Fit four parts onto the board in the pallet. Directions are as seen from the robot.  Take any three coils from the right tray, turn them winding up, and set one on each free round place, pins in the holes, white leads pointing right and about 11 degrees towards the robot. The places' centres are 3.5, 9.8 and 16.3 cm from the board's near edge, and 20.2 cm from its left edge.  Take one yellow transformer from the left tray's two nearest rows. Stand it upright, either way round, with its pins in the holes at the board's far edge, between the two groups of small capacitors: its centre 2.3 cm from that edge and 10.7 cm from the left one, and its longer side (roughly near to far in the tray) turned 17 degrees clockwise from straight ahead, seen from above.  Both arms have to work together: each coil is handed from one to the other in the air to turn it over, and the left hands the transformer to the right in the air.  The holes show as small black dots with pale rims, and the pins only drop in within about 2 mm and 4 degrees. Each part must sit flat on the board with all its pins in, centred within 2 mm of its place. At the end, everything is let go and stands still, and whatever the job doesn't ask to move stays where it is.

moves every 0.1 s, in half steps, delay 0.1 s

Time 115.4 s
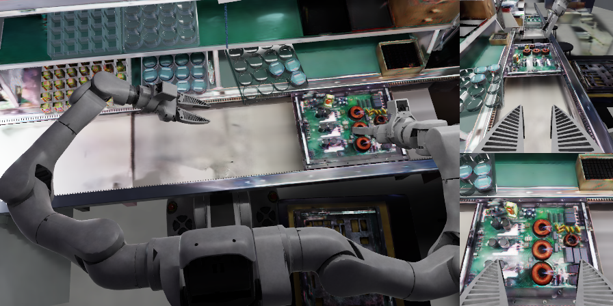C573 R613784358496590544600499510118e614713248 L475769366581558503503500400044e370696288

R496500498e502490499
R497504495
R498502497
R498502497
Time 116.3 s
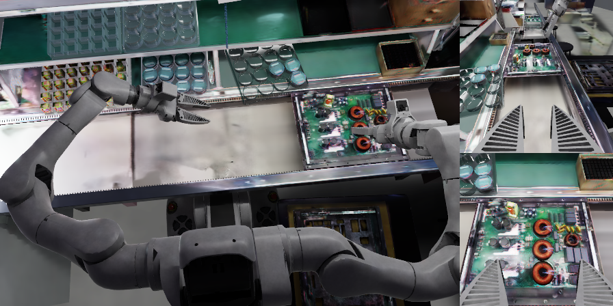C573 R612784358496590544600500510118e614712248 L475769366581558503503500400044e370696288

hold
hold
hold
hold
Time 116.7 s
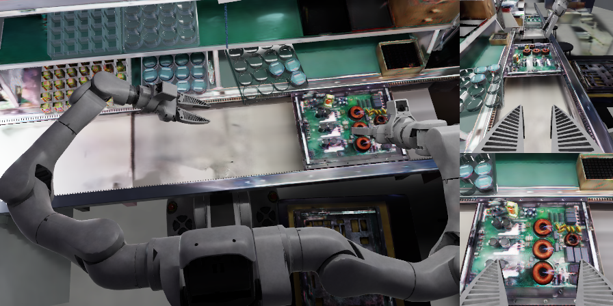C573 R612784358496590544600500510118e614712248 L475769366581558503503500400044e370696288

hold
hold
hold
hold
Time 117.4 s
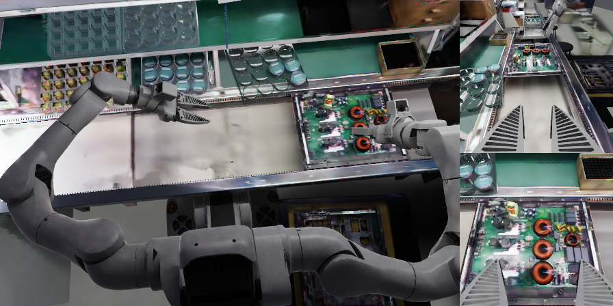C573 R612784358496590544600500510118e614712248 L475769366581558503503500400044e370696288

done
